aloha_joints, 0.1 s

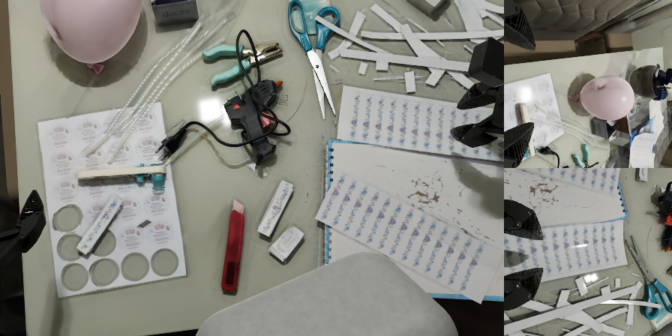R joints -1 -48 5 -115 17 48 79, 398 -336 83, 18 33 -93, 89 -46 1, 38. L joints 19 11 29 -153 -15 75 -56, 375 343 202, 77 -21 -60, -27 -96 0, 92. Camera 140 35 1111, 22 -3 -98, -16 -99 0
[0.337, 0.190, 0.506, -2.675, -0.256, 1.301, -0.978, 1.00, -0.021, -0.841, 0.081, -2.003, 0.304, 0.842, 1.372, 0.41]

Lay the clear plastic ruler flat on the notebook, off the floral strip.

[0.337, 0.190, 0.506, -2.675, -0.256, 1.301, -0.978, 1.00, 0.155, -0.838, -0.027, -2.149, 0.312, 0.905, 1.342, 0.48]
